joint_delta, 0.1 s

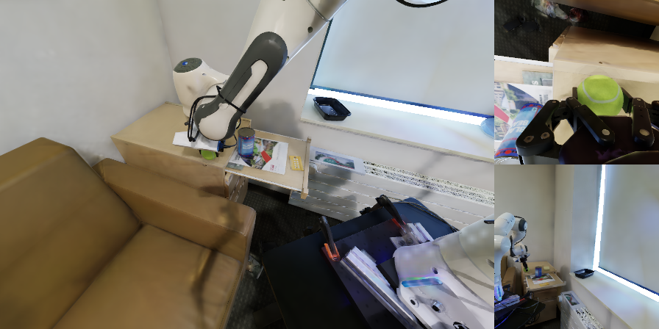R joints 23 50 12 -94 -36 146 87, 594 361 24, 19 -10 -98, 49 87 1, 65. Camera 62 420 482, 66 -28 -70, -33 -94 6

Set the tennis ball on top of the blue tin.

R497500504502504492494460
